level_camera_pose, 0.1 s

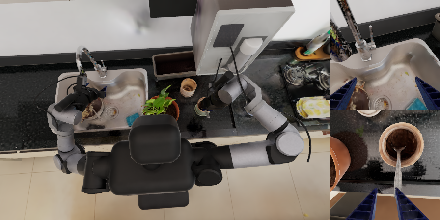R 230 878 285, -17 98 7, 99 17 1, 31. L -389 857 424, 18 56 81, 98 1 -22, 103. Camera 1058, 0 95 31, 100 0 0
R557720321483598507599517501031 L403714356518556581598501478103

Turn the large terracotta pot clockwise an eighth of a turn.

R551718322482598504598517501032
